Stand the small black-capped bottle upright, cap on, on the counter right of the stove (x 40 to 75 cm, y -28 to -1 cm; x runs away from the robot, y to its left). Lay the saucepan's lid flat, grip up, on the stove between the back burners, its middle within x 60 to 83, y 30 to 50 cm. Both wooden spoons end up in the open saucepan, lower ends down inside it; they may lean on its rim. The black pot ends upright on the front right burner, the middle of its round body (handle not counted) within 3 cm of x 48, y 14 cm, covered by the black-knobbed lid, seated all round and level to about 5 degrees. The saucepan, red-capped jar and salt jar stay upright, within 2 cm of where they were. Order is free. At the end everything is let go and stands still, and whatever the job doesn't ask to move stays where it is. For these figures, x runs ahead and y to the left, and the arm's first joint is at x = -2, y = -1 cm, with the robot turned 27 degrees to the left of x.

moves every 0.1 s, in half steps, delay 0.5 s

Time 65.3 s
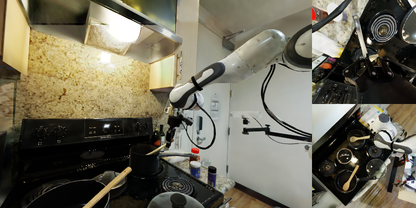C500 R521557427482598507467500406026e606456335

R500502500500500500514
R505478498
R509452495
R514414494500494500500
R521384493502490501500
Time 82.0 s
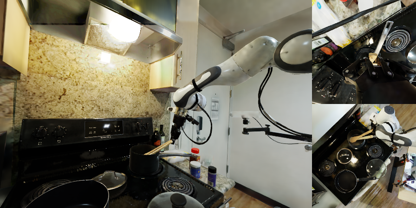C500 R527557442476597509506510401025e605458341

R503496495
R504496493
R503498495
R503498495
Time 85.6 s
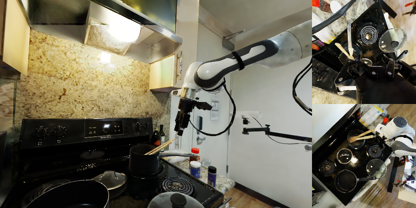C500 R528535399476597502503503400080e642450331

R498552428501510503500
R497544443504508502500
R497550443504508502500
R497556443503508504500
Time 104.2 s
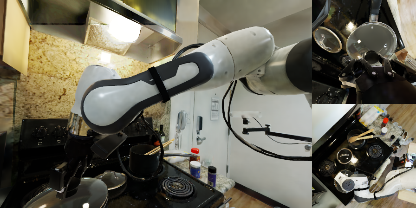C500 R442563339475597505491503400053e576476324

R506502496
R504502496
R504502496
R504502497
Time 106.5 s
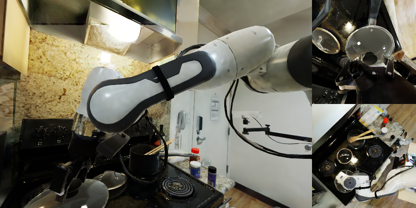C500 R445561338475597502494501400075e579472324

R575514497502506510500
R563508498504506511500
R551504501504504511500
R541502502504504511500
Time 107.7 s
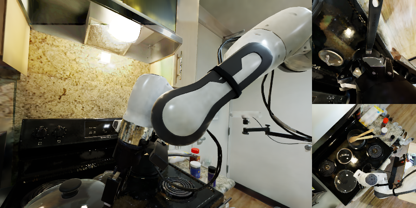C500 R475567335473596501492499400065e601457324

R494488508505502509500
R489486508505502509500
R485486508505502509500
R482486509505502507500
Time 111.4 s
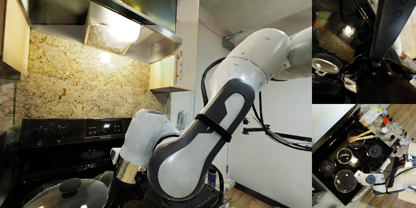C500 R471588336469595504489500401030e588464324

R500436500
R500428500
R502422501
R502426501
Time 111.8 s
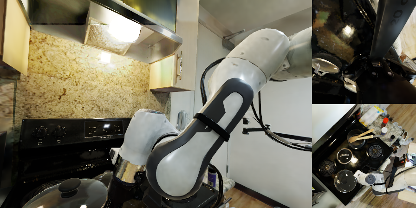C500 R470588336469595503490500400030e588465324

R502430501502500505490
R502432501501500507490
R500432500501500507490
R500432500501500507490
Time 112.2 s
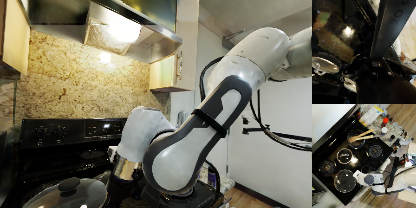C500 R470587336472596503491500400029e588465324

R500432500501500507490
R499434502502500510490
R497442501502500510490
R499456502501500507490
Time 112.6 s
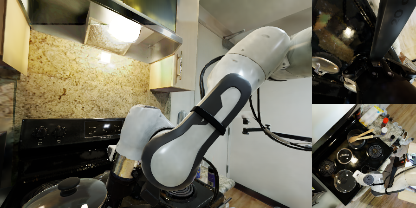C500 R470586336473596502491500400029e589464324

R504476502
R504494502
R504506502
R499510502
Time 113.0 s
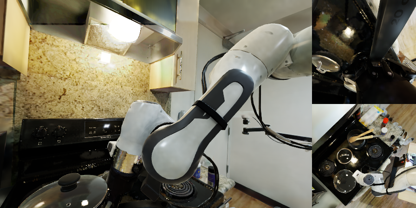C500 R470581336471596502491499400029e591463324

R495508502
R490504502
R487500503
R487500503
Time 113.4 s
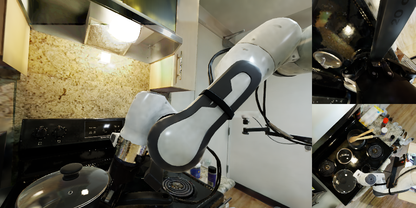C500 R471577336469595502491499400029e594461324

R487500503
R487500503
R488502501
R490502502
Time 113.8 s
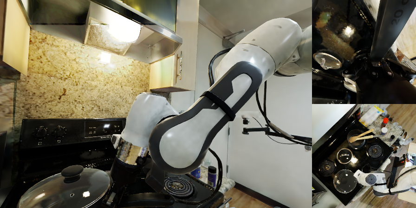C500 R471577336470595502491500400029e594461324

R493504501
R496504500
hold
hold
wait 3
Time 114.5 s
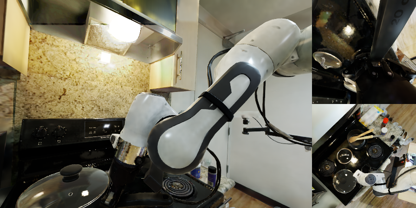C500 R470578336469595503491500400029e593461324

R516498508
R529498519
R555498534
R580498546
R576496535
R587490536
R592488534499494502490
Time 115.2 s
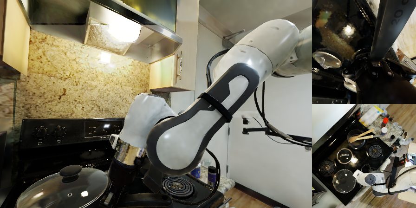C500 R470578337469595503490500400029e593461325

R591486532499492502490
R599488535497494501490
R604488538497494501490
R599486533
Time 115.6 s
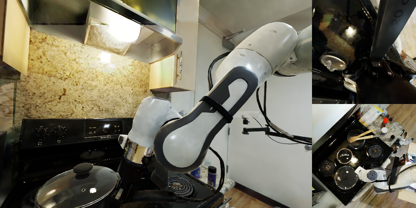C500 R476580345470595504488501401029e596459326

R602486537
R604486538
R597486534
R599486538
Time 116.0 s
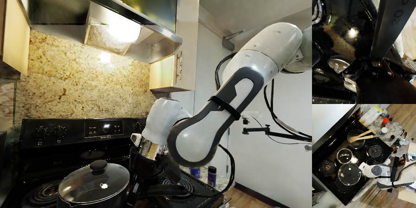C500 R486580352470595505490502401029e602457327

R601486539496496503490
R597486534496496503490
R599486535496496504490
R599486535497496505490
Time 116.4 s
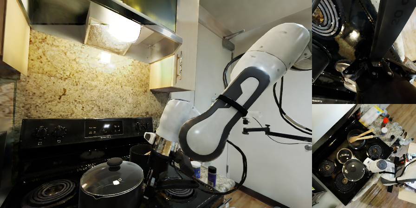C500 R498580359470595504491502400029e609454328

R591486532497496505490
R595486534497496505490
R597486534496496504490
R590486531496496504490
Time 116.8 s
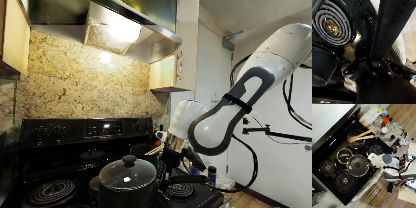C500 R509580367471596504491501400029e616452329

R591486532496498504490
R592486530496496504490
R586486525496496504490
R590486525495496506490
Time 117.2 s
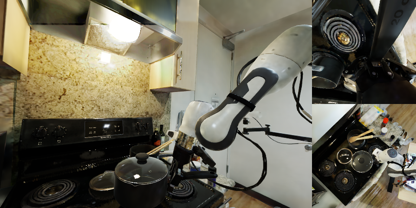C500 R520580375471595504491502400029e623451329

R590484525493496505490
R586486520493496505490
R588486521493496505490
R589486519493494505490
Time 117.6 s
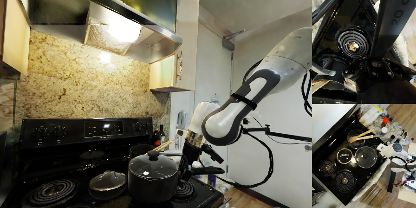C500 R532580383471595505491503400029e629450329

R581486516491494505490
R575494510491494505490
R564500505493494505490
R555506498493494505490
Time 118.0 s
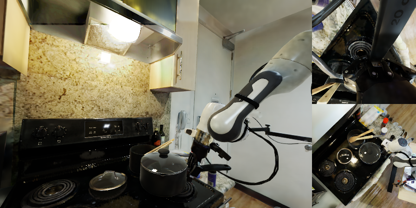C500 R543580391470595506491504400029e634449329

R539506488493494505490
R523510480493494505490
R512512477493494505490
R503516475495494506490
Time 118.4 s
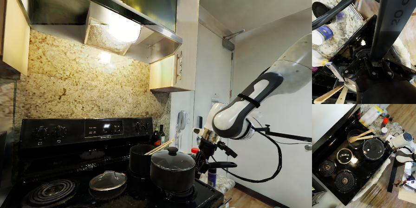C500 R554580398470595506491503400029e639450329

R500518478495496506490
R497520479495496506490
R496520480495498506490
R498522481495498506490
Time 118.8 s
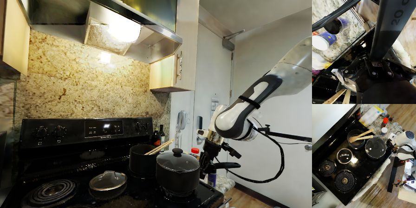C500 R559582400471596505492503400029e640450329

R498518481496498504490
R498514481496496504490
R498506481496496504490
R497502483496498507490
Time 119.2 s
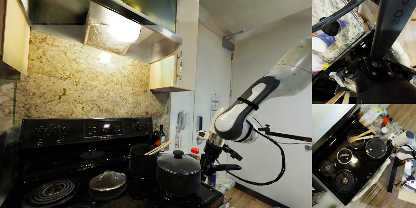C500 R559585399470595504492502400029e638450331

R497502483495498506490
R498502481495498506490
R499500484496498504490
R500498487
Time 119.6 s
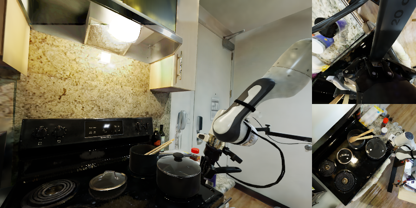C500 R559587399471596504492502400029e636450332

R498496490
R500496491
R500496491
R501496494
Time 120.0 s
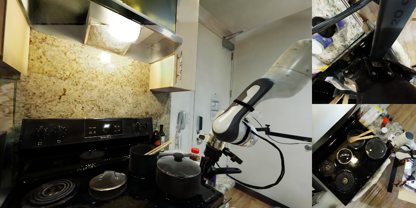C500 R559588398469595503493501400029e636450332

R500496496
R499496497
R498496499
R499496502
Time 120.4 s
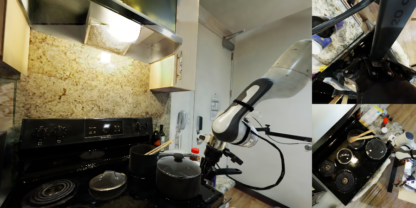C500 R559588397469595502493500400029e637450332

hold
hold
hold
R500502500500500500531
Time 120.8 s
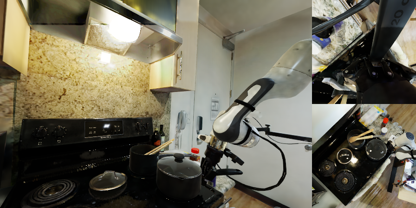C500 R559588397468595502493500400029e637450332

R500502500500500500531
R499502502500500500531
R506512496500498496522
R512526493497498492513
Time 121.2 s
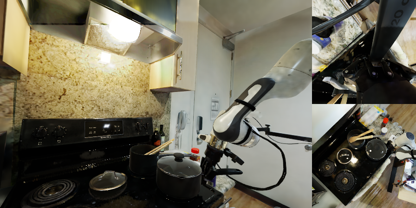C500 R559587397468595502493500400029e638450332

R515532492498498490500
R521514493498498490500
R525490495499500493500
R530452497499500493500
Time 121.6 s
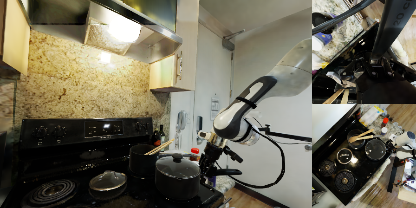C500 R557584398464593503493501400057e640450331

R535418497
R535384497
R535362497
R530352497502506501500
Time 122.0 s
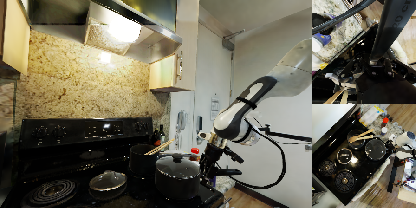C500 R558585397467594502495500400060e641450330

R528352498503506499500
R523370498503506499500
R518388500504506497500
R517420502503508495500
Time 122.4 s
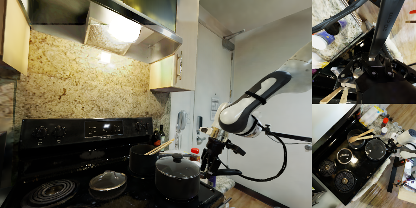C500 R561574397468595500496499400060e650451323

R516444503504508493500
R515470505503508490500
R516486508503508490500
R515494510503508490500
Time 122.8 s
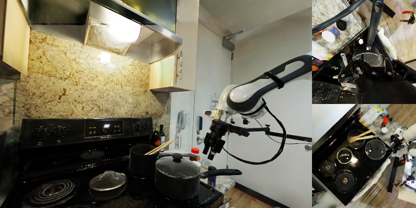C500 R563553396465594500497498400060e662454313

R515498510502508492500
R515498510502508492500
R515498510502508492500
R512498508504506493500
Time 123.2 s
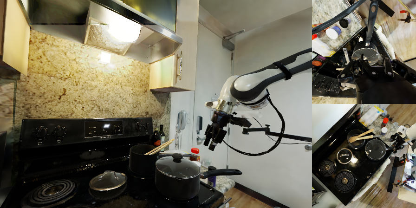C500 R563546395465594500497499400060e665456310

R508498506503504495500
R503500504
hold
hold
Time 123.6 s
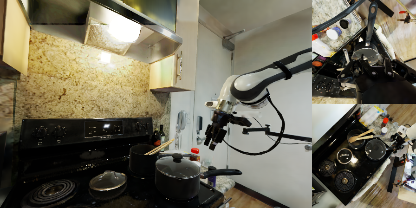C500 R564546396466594500495499400060e665456310

hold
hold
hold
hold
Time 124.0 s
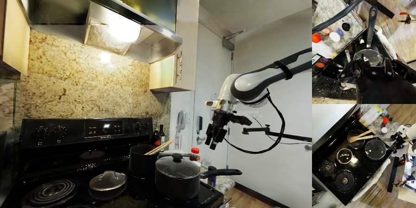C500 R565546396468595502493500400060e665455309

hold
hold
hold
hold
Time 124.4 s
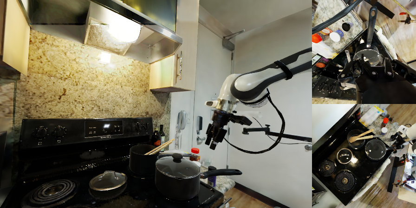C500 R565546396468595502493500400060e665455309

hold
hold
hold
hold
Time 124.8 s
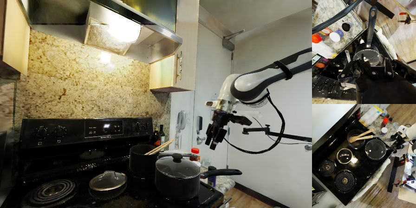C500 R565546396469595502493500400060e665455309

done
